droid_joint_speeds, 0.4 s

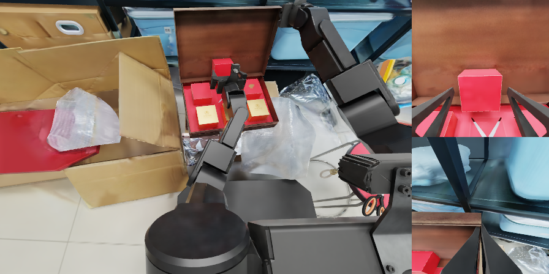R joints -61 11 40 -57 -42 -18 41, 740 -106 658, 87 20 -45, 17 -98 -9, 3. L joints 24 4 -27 70 -2 35 -16, 602 95 503, 98 17 -14, 15 -98 -9, 97. Camera 69 194 1091, 38 -2 -93, -2 -100 2

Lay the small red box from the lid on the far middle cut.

[0.00, 0.00, 0.00, 0.00, 0.00, 0.00, 0.00, 1.00, 0.10, -0.02, -0.08, -0.13, 0.16, 0.07, 0.08, 0.01]
